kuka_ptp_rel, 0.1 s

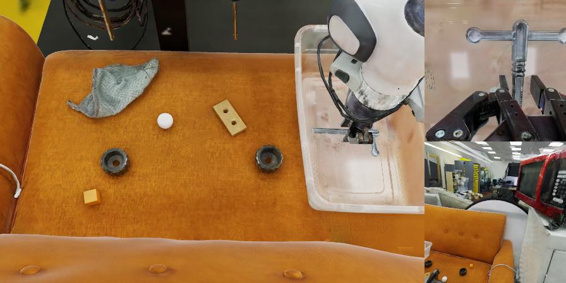R joints 43 85 2 -82 14 166 122, 409 408 26, -5 6 -100, 100 -5 -5, 32. Camera 769 104 675, -45 0 -89, 0 100 0

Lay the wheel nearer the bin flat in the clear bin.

PTP_REL {A1 -0.09, A2 -2.71, A3 0.07, A4 -2.89, A5 0.06, A6 0.23, A7 -0.18}
GRIP(31.7)
